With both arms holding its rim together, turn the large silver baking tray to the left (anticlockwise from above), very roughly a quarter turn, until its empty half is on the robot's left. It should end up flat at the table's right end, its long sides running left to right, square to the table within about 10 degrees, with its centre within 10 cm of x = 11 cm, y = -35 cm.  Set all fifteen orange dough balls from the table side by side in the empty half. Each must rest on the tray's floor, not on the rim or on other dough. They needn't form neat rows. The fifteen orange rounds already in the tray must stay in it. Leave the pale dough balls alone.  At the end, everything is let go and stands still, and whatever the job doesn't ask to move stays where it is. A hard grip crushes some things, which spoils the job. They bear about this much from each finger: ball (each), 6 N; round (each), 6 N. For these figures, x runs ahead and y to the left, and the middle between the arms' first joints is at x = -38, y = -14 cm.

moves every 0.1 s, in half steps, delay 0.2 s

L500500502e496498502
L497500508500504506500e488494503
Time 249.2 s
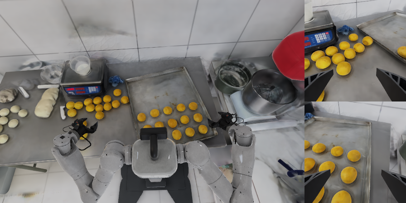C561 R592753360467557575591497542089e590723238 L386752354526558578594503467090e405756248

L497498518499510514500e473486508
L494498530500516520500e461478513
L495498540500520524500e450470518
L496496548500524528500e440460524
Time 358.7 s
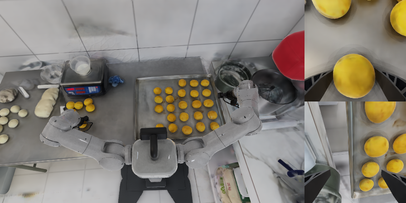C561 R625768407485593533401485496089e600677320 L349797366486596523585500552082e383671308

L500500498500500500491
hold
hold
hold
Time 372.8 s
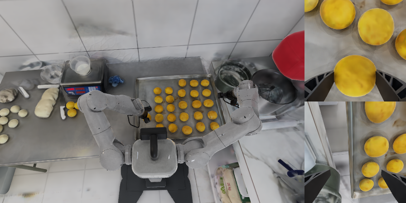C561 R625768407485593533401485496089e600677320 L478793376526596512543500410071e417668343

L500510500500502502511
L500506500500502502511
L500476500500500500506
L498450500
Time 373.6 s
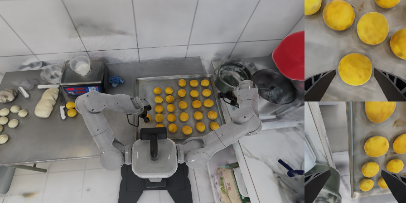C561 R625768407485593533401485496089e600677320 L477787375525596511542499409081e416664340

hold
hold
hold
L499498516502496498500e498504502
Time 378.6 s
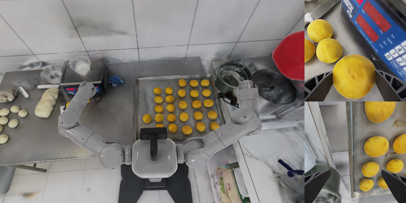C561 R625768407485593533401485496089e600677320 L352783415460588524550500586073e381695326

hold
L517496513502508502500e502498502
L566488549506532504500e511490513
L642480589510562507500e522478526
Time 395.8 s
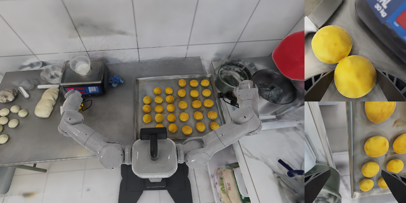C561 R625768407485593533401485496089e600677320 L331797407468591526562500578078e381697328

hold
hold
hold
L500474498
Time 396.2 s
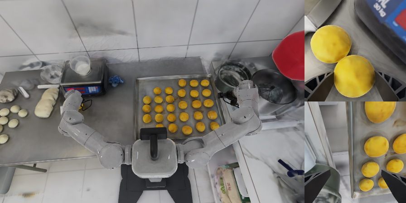C561 R625768407485593533401485496089e600677320 L331797407468591526562500578070e381697328

L500448498
L506424504
L514418505e481476458
L550420502e476478444
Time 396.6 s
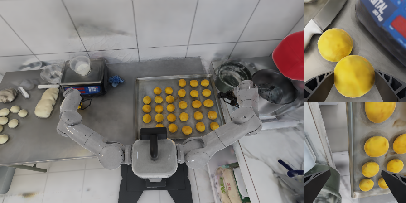C561 R625768407485593533401485496089e600677320 L332791406468592524562501578070e380694325

L584428498
L602428500
L600426500
L560454503
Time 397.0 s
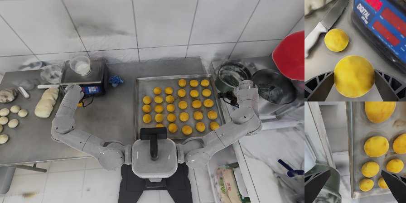C561 R625768407485593533401485496089e600677320 L343777404467592523562502579070e377689316

L519482507e495504490
Le494510496
hold
hold
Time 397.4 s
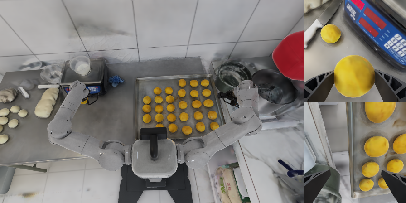C561 R625768407485593533401485496089e600677320 L353770405468591525562500578070e376687312

hold
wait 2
L505494510502504502500e502498502
L517484535504512506500e511488519
L545474572507526511500e525476542
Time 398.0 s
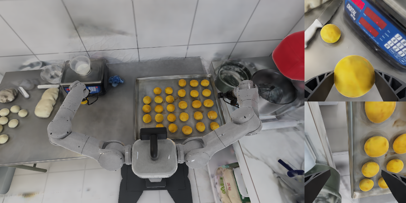C561 R625768407485593533401485496089e600677320 L353769405468591526563500578070e377687314

L574468604509540515500e541468563
L613472623507550517500e558466581
L657484630505560516500e573470592
L701502623501568512500e587480597
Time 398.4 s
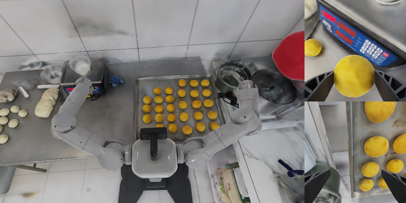C561 R625768407485593533401485496089e600677320 L364764422468587538578501563070e382683321

L739526604495574508500e601490598
L765550574492576505500e609502594
L778568537488574501500e614514585
L773580501486570499500e611524571
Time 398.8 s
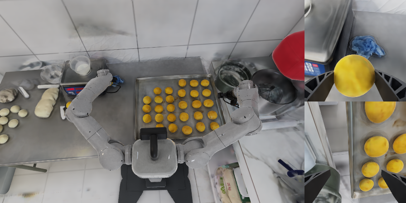C561 R625768407485593533401485496089e600677320 L407765445486585551598506518070e400679339

L749580473484562497500e602528556
L710574452482550497500e589530541
L656556454486538497500e568524527
L595536467492524497500e541516515
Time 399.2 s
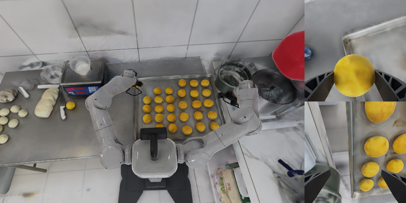C561 R625768407485593533401485496089e600677320 L459779445511590543596503471070e420683352

L537516487498508500500e518506505
L508506497
L504502498
L504502498
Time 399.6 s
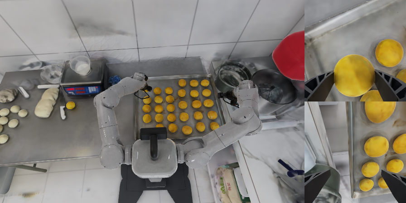C561 R625768407485593533401485496089e600677320 L475785440517591537591500458070e428686356

hold
hold
hold
hold
hold
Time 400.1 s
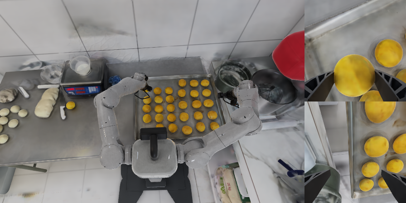C561 R625768407485593533401485496089e600677320 L476785440517591537591500458070e428686356

hold
L500512500
L500524500
L498532498
L498530498
L500528498
L500530500
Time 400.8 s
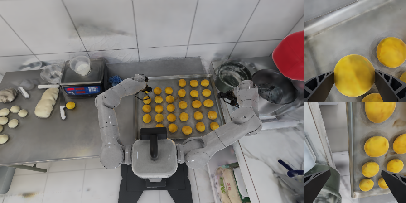C561 R625768407485593533401485496089e600677320 L476789439517591537591500458070e429688357

L500526500
L500520500e518500503
L500514500e520496502
L498506502500502500512
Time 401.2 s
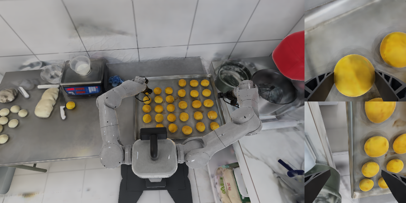C561 R625768407485593533401485496089e600677320 L476796439518591537591499458070e430691358

L498500502500500500512
L498474500500500500508
L500450498
L492432499
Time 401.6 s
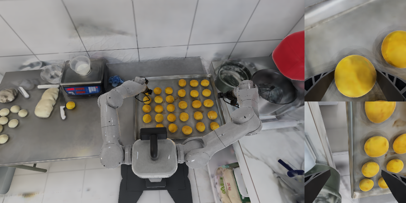C561 R625768407485593533401485496089e600677320 L476796439518591537591500458081e431690357

L484430495e490446479
L456430475e463432465
L427430454
L414428449
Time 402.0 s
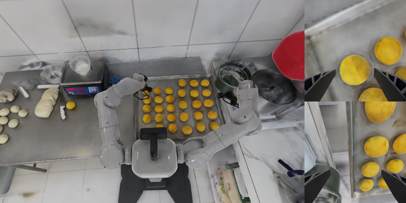C561 R625768407485593533401485496089e600677320 L474784437518591536590499457081e428682354

L416426450
L416428448
L418428448
L450454470
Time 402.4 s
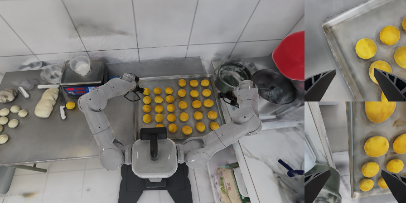C561 R625768407485593533401485496089e600677320 L458771426518591536590499457081e415669343

L484480493
hold
hold
hold
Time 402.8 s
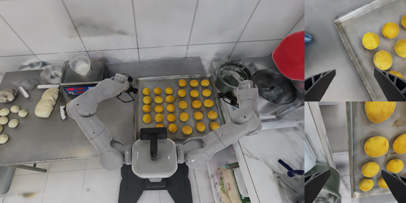C561 R625768407485593533401485496089e600677320 L450764421518591537591499457081e407664335

L483502509500494498500e494504500
L437506535502478494500e482516503
L371518564505454490500e465534505
L300534573505434490500e452552504
L237552558505420490500e442564502
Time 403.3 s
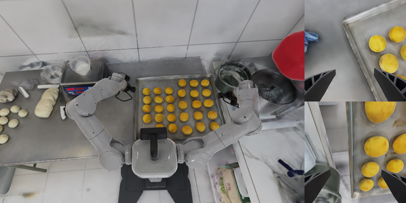C561 R625768407485593533401485496089e600677320 L441764426516590540595497468081e405667335

L185566526504410494500e436572495
L301548501500446498500e462546495
L292550470500446502500e463546491
L220552437504426504500e453558482
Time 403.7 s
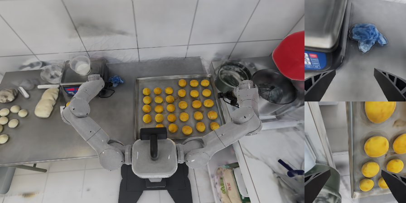C561 R625768407485593533401485496089e600677320 L390773436497588547598493520081e394678334

L286546436500446506500e463544483
L318538418497454508500e471538484
L293528400501446510500e469542480
L285530377499446514500e468544474
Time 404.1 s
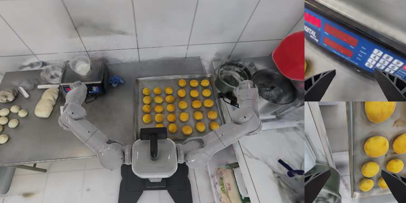C561 R625768407485593533401485496089e600677320 L347781426476587543582495556081e387687331

L376518418499468508500e481528485
L454506466500488504500e492510493
L490502493
hold
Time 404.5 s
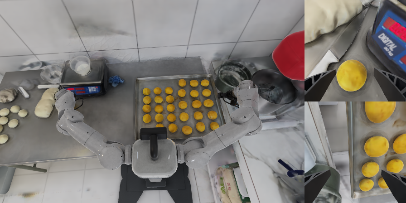C561 R625768407485593533401485496089e600677320 L314785408459585534563500578081e382693328

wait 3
L500524502e503516510
L500570500e508544525
L502586496e510552527
L503556490e505532514
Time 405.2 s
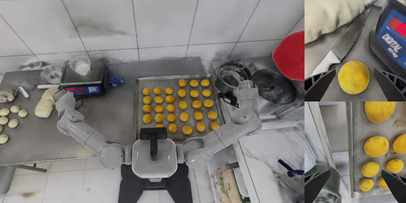C561 R625768407485593533401485496089e600677320 L313788409458584535562499578081e382695329

L502516496
hold
hold
hold
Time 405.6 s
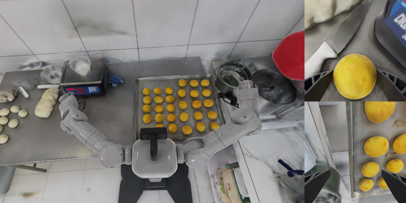C561 R625768407485593533401485496089e600677320 L314797408458585533562500578081e383701331

hold
L500500502500500500487
L500500502500500500487
L500500500500500500492
Le494506494
Le494506494
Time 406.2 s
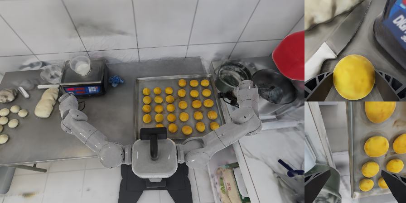C561 R625768407485593533401485496089e600677320 L314797408458584534562500578071e383701331

hold
hold
hold
hold
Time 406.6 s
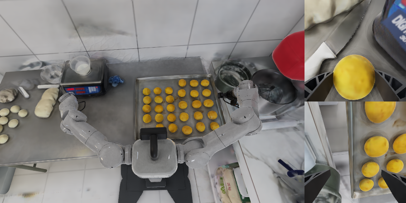C561 R625768407485593533401485496089e600677320 L314797408459584534563499578071e383701331

hold
L500474500
L500448500
L508422507
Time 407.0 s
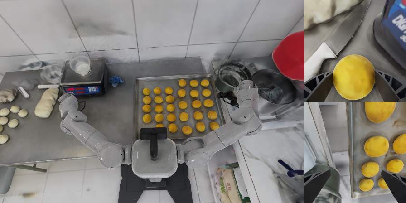C561 R625768407485593533401485496089e600677320 L314797407458585533562500578071e383700330

L516416507
L553418510e478454442
L586422508e477456432
L607424516506502494500
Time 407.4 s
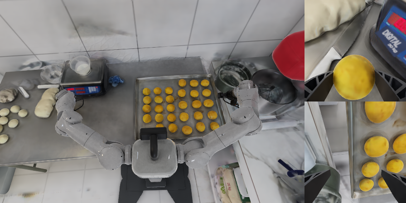C561 R625768407485593533401485496089e600677320 L316784406457585531562502578071e381692325

L601422514506502498500
L559450510
L521478510
L500494502
